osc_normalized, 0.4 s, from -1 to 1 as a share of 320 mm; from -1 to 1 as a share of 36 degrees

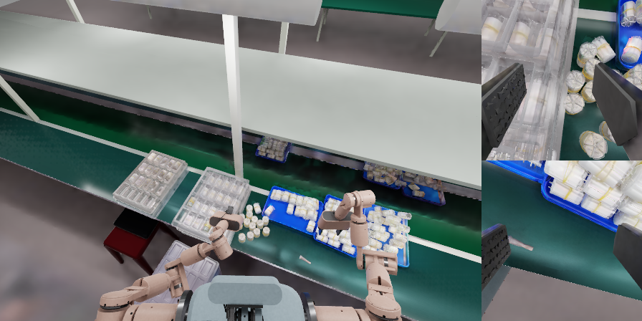R 417 -422 187, -1 -1 -100, -1 -100 1, 82. L 515 74 201, 67 -15 -73, -21 -98 1, 52. Camera -53 -9 1343, 63 3 -77, 2 -100 -3

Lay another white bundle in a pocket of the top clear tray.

[0.000, 0.000, 0.000, 0.000, 0.000, 0.000, -1.00, -0.016, -0.037, 0.045, -0.043, -0.205, 0.082, -0.26]
